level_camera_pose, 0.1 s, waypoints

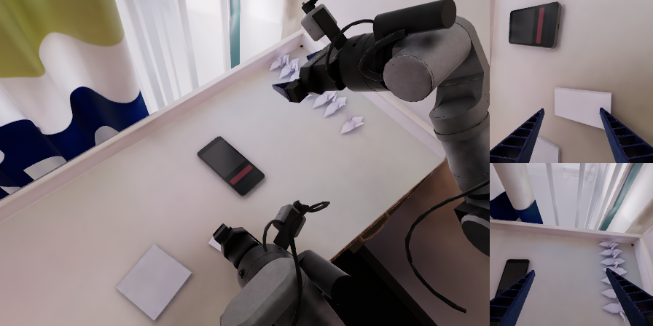R 97 525 510, -57 60 56, 69 -2 72, 103. L -11 677 208, -23 79 56, 72 53 -45, 78. Camera 713, 0 87 50, 100 0 0
R524631378443560556569498572103 L497669302477579556572553455078

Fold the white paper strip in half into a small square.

L496672303497591542581527448079
